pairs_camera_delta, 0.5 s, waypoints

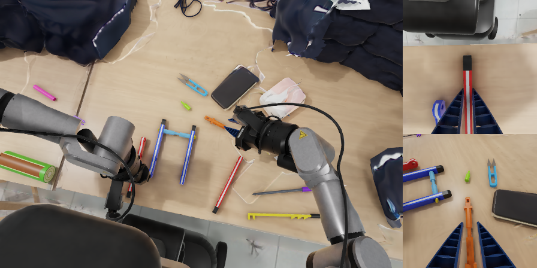R 88 -28 884, -63 -22 75, 51 -84 19, 22. L -209 135 885, -4 41 91, -98 -20 5, 12. Camera 911, 0 -22 -98

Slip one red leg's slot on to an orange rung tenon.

R: position x=+28 y=+16 z=-9 rotation rx=-1.0 ry=+1.5 rz=-2.4 grip=+1 | L: position x=+0 y=+0 z=+0 grip=-12
